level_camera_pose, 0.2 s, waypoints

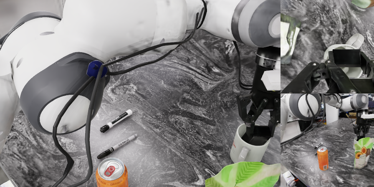R 294 525 478, -3 95 -31, -100 -5 -4, 47. Camera 650, 0 65 76, 100 0 0
R573631370497595469400495496047

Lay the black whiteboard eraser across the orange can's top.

R574622368496595468400494496007
